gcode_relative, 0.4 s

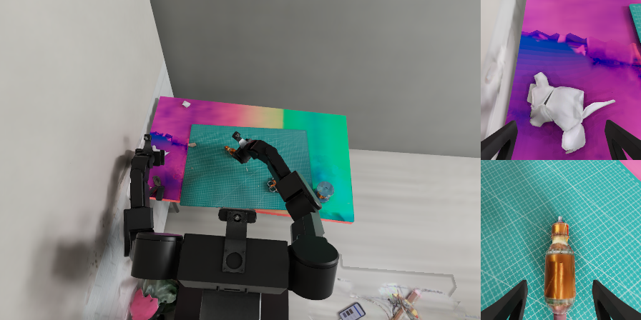R 584 28 45, 35 55 -76, 84 -54 0, 58. L 529 407 68, 71 1 -71, 1 -100 0, 78. Camera -159 -8 1228, 51 1 -86, 7 -100 2

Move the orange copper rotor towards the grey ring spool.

T1 G91 G1 X4.7 Y6.6 Z-17.8 A0.0 B0.0 C0.0 S55.5
T2 G91 G1 X0.0 Y0.0 Z0.0 A0.0 B0.0 C0.0 S79.9
